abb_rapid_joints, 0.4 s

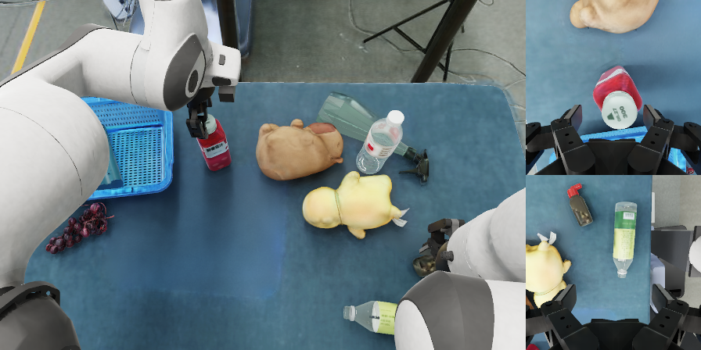R joints -1 -40 -1 -154 0 113 45, 328 -259 294, -2 1 -100, -100 1 2, 85. L joints -11 26 1 -97 0 124 34, 656 133 184, 0 1 -100, -100 -1 0, 70. Camera 245 -33 860, 39 5 -92, 6 -100 -2
T_ROB_R: MoveAbsJ [-0.7,-39.6,-1.1,-154.0,-0.4,113.0,44.5], vmax, fine, tool0;
T_ROB_R: g_MoveTo 84.9;
T_ROB_L: MoveAbsJ [-11.1,26.3,0.8,-97.3,0.1,123.6,34.0], vmax, fine, tool0;
T_ROB_L: g_MoveTo 70.0;

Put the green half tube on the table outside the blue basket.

T_ROB_L: MoveAbsJ [-9.1,21.7,-0.4,-98.6,0.0,120.3,39.6], vmax, fine, tool0;
T_ROB_L: g_MoveTo 72.3;
